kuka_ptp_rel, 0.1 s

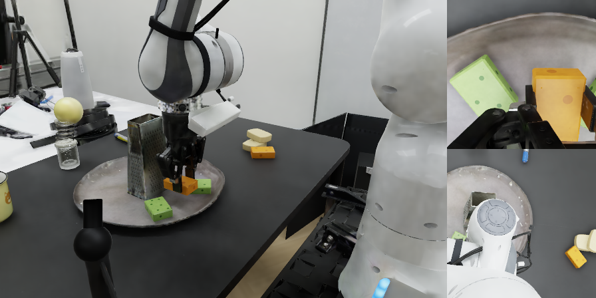R joints -7 13 -1 -149 2 162 -13, 434 -62 57, -2 0 -100, -6 100 0, 40. Camera -17 438 427, 52 -75 -40, -82 -57 1

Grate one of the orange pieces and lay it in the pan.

PTP_REL {A1 0.05, A2 1.11, A3 -0.08, A4 0.33, A5 -0.03, A6 0.64, A7 -0.12}
GRIP(1.0)
